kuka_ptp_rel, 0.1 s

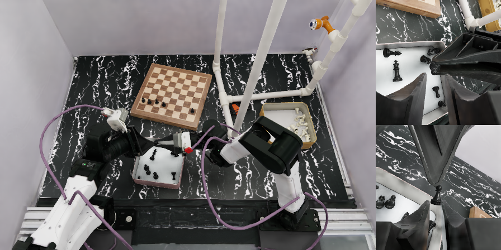R joints 50 116 45 74 -46 -29, 231 129 131, -9 100 2, 85 7 52, 15. L joints -11 40 24 -12 27 -27, 222 165 150, 67 -61 -42, -30 -75 59, 24. Camera -188 22 969, 51 1 -86, 1 -100 -1

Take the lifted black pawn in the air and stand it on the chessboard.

R: GRIP(0.0)
L: PTP_REL {A1 -0.61, A2 0.44, A3 -0.39, A4 0.92, A5 -0.53, A6 -0.30}
L: GRIP(24.2)
